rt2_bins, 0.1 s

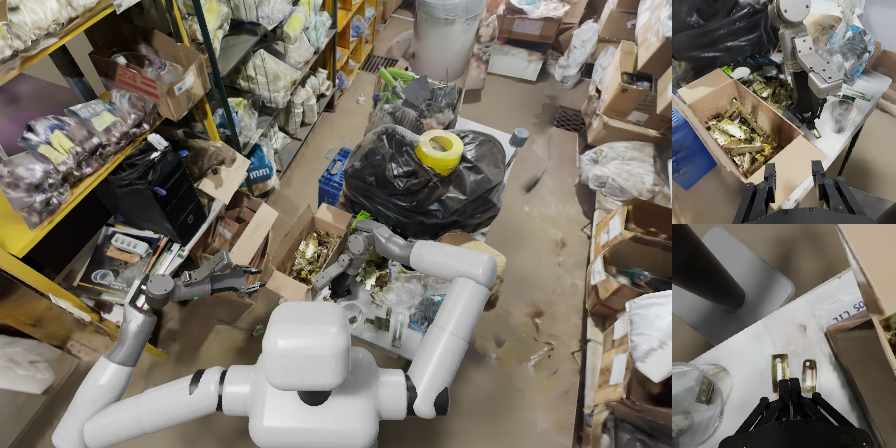R 331 -30 54, -31 34 -89, 74 67 -1, 1. L 303 176 245, 36 -84 -40, -92 -39 0, 35. Camera -138 -31 1199, 55 0 -84, 2 -100 2

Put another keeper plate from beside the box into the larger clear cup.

0 126 126 132 127 128 128 255 128 128 128 128 128 128 128
